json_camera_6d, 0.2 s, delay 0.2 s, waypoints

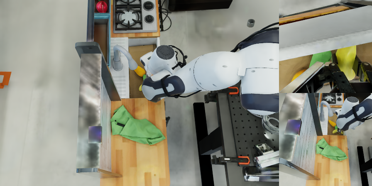R 50 -34 1285, -14 34 93, -17 92 -36, 26. Camera 1148, 0 -33 -94
{"arm": {"position": [0.050, -0.034, 1.285], "rotation": [0.975, 0.211, 0.068, -0.173, 0.917, -0.360], "gripper": 0.026}}

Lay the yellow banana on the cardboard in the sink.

{"arm": {"position": [0.036, -0.037, 1.295], "rotation": [0.969, 0.230, 0.095, -0.181, 0.913, -0.365], "gripper": 0.000}}
